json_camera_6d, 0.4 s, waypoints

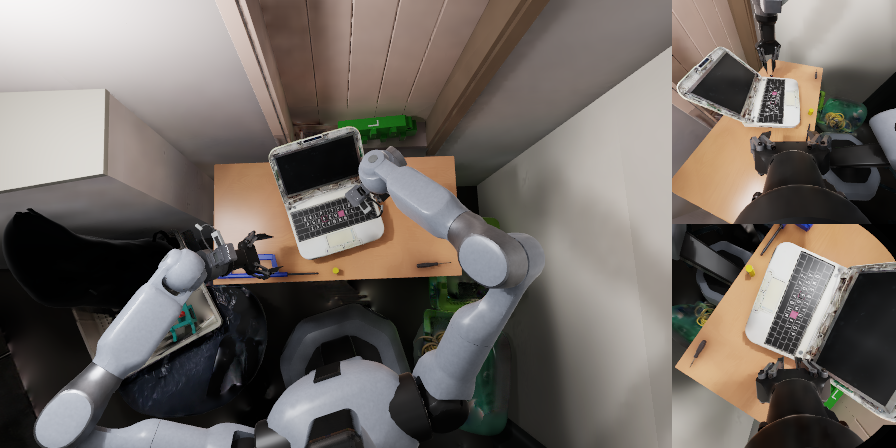R 105 -93 1303, 0 8 100, -67 -74 6, 26. L -164 77 1239, 63 -9 78, 34 92 -17, 87. Camera 1363, 0 -14 -99
{"right": {"position": [0.105, -0.093, 1.303], "rotation": [-0.745, 0.665, -0.049, -0.667, -0.742, 0.060], "gripper": 0.026}, "left": {"position": [-0.164, 0.077, 1.239], "rotation": [0.701, -0.374, -0.607, 0.342, 0.923, -0.173], "gripper": 0.087}}

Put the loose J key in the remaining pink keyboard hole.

{"right": {"position": [0.187, -0.134, 1.330], "rotation": [-0.579, 0.813, 0.054, -0.810, -0.582, 0.078], "gripper": 0.027}, "left": {"position": [-0.164, 0.077, 1.239], "rotation": [0.701, -0.375, -0.607, 0.342, 0.923, -0.175], "gripper": 0.086}}
